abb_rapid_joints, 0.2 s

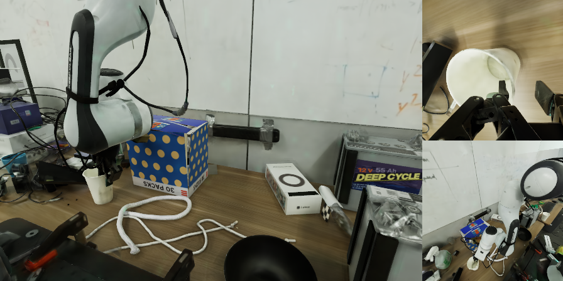R joints 6 43 15 -131 -62 189 -88, 418 322 100, 11 35 -93, -23 -90 -36, 36. Camera -5 -249 451, 84 41 -35, 43 -90 -2
MoveAbsJ [5.5,42.6,14.6,-130.6,-62.2,189.5,-88.3], vmax, fine, tool0;
g_MoveTo 35.8;

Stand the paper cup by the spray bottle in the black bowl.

MoveAbsJ [7.4,44.6,13.0,-129.2,-61.3,190.9,-87.1], vmax, fine, tool0;
g_MoveTo 36.0;
